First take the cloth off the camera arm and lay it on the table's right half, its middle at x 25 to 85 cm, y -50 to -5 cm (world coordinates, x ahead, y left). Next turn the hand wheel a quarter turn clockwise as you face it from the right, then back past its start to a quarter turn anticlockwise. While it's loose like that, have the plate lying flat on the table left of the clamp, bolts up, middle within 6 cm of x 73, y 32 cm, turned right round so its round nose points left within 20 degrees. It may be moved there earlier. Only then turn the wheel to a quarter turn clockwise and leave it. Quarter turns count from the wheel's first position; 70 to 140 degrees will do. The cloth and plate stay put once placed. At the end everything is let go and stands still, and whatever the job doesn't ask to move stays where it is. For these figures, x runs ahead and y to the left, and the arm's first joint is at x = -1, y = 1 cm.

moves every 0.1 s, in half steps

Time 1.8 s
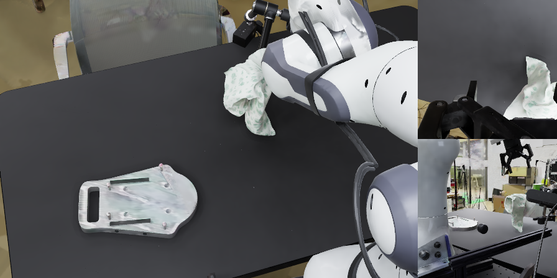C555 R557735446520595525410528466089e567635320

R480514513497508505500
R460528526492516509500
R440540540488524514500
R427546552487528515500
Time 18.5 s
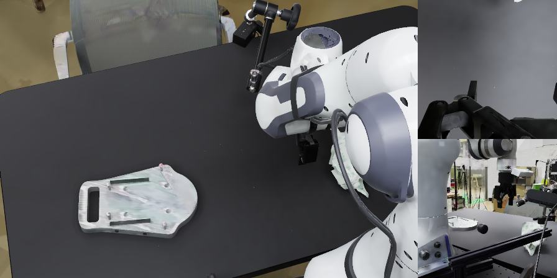C555 R548777430500600500524500403087e565635342

R405504493500466500460
R405506495500466500460
R402508498501466502467
R399512500501466502478
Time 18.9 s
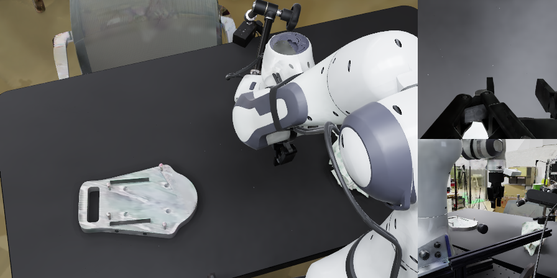C555 R535777426501600500540500409049e562635342

R398514503500466503488
R395518506500466503500
R392522508500466503500
R393524510500466503500
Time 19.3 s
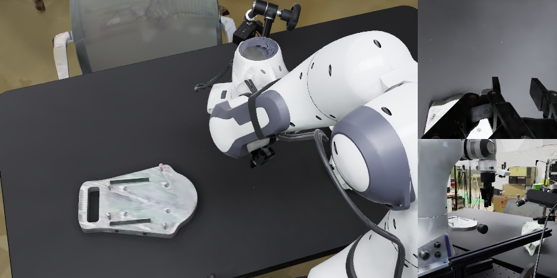C555 R521778424501600500556500417042e559636344

R392526508500466503500
R391526509498466501500
R393526510498466501500
R392526511500466500500
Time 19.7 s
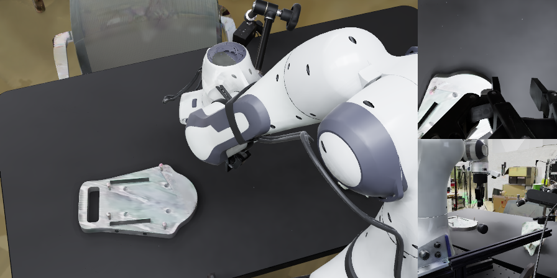C555 R507779422500600500569500428042e556637348

R392528508500464500500
R392528508500464500500
R391528507498464501500
R388530506498464501500
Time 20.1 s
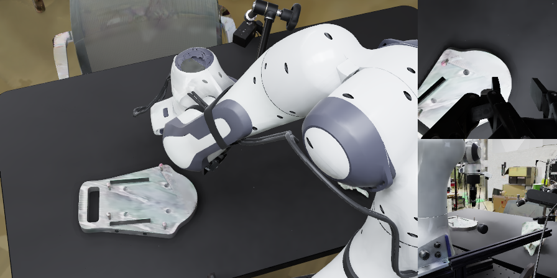C555 R493781421500600501581500441042e551639353

R391530507498466501500
R390530505498466501500
R388530503497466500500
R390530502497466500500
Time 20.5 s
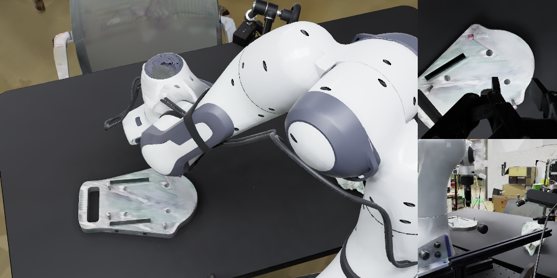C555 R479783420499600501590501456042e546643359

R390530499496464498500
R390530499496464498500
R392530501496466498500
R390530499496466498500
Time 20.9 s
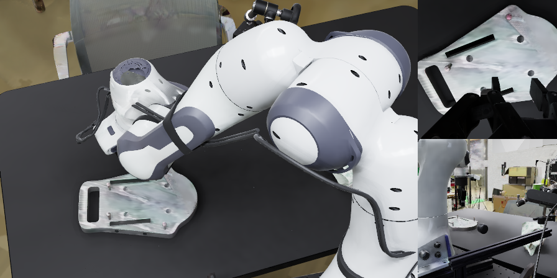C555 R465785418499600501596501472042e540647364

R389532501498466497500
R390532499498466497500
R388536499498468497500
R388538499496468498500
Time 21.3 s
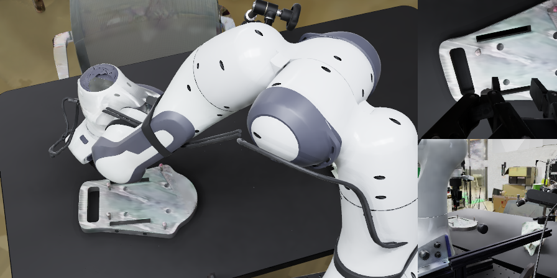C555 R450787417500600501599501489042e534652368

R390540499497470500500
R392546501497472500500
R393552500496476498500
R399552500496478498500
